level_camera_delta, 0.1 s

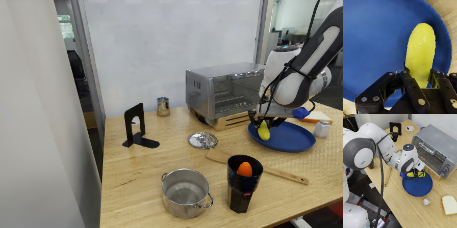R 372 391 668, 7 97 23, -96 1 27, 33. Camera 417, -1 42 91, 100 3 0

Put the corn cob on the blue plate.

R500500500500500500473
